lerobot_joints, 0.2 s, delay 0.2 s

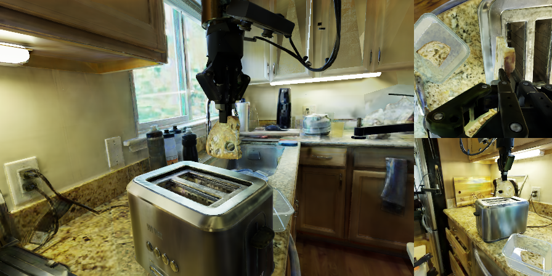R joints -1 -13 2 -118 2 108 18, 504 20 315, 3 3 -100, 30 95 4, 7. Camera 315 396 350, 52 -83 -18, -85 -52 -6
{"j1.pos": -0.7, "j2.pos": -13.1, "j3.pos": 2.0, "j4.pos": -118.4, "j5.pos": 2.0, "j6.pos": 108.3, "j7.pos": 17.8, "grip.pos": 8}

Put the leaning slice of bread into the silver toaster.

{"j1.pos": 0.7, "j2.pos": -8.4, "j3.pos": 3.4, "j4.pos": -113.1, "j5.pos": 1.2, "j6.pos": 106.2, "j7.pos": 15.5, "grip.pos": 9}
